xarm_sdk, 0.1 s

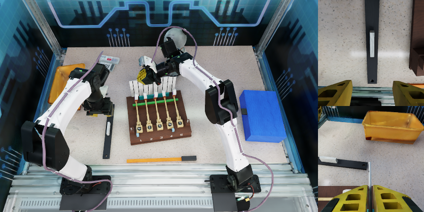R 419 89 169, -14 90 -42, 99 16 1, 3. L 250 238 156, -1 1 -100, 1 -100 -1, 41. Camera -173 7 956, 50 0 -87, -1 -100 0
right.set_servo_cartesian([418.8, 88.5, 169.0, 179.2, -65.4, 99.7])
right.set_gripper_position(27)
left.set_servo_cartesian([250.3, 237.9, 155.9, -179.5, 0.4, 0.4])
left.set_gripper_position(378)

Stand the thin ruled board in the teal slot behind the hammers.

right.set_servo_cartesian([421.5, 89.5, 148.3, 183.1, -64.8, 96.5])
right.set_gripper_position(0)
left.set_servo_cartesian([250.1, 237.9, 155.9, -179.5, 0.4, 0.4])
left.set_gripper_position(383)
